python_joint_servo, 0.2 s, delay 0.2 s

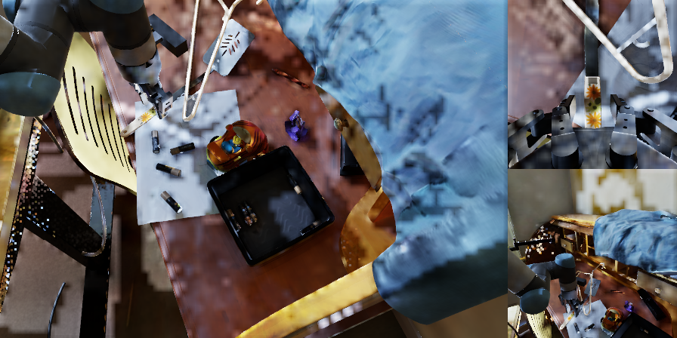R joints -184 -74 135 -151 -90 -45, 411 102 28, -1 0 -100, 65 -76 0, 42. Camera 574 -409 704, 4 46 -89, 100 -8 0
arm.servo_j([-3.218, -1.298, 2.364, -2.630, -1.574, -0.781])
arm.gripper.move(0.042)

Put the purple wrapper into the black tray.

arm.servo_j([-3.249, -1.375, 2.337, -2.620, -1.534, -0.827])
arm.gripper.move(0.082)
